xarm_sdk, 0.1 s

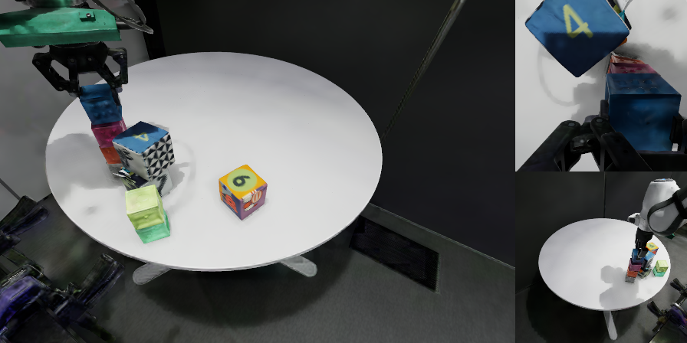R 481 34 201, 0 1 -100, -77 64 0, 48. Camera 247 -426 493, 61 29 -74, 50 -87 7
arm.set_servo_cartesian([481.1, 33.9, 201.1, 179.8, 0.6, -129.4])
arm.set_gripper_position(489)

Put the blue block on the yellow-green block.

arm.set_servo_cartesian([454.3, -8.6, 246.7, 179.6, 0.0, -128.6])
arm.set_gripper_position(87)
